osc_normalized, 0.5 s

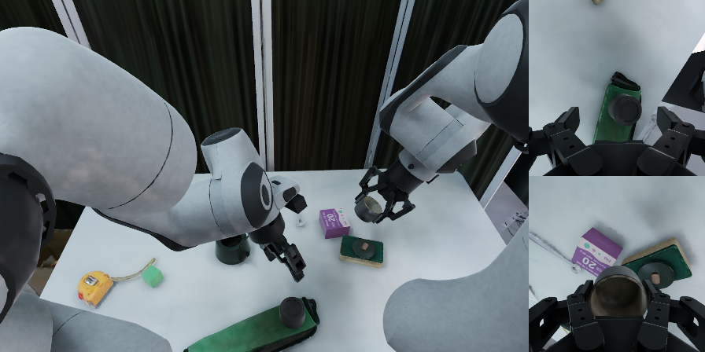R 435 -231 125, -2 50 -87, -74 -59 -32, 54. L 257 -16 144, -14 -32 -94, -74 -59 32, 85. Camera -152 0 781, 73 4 -68, 2 -100 -3

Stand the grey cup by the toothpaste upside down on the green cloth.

[-0.092, 0.270, 0.242, 0.540, 0.003, 0.020, 0.67, 0.296, 0.080, 0.207, -0.449, 0.051, -0.022, -0.99]
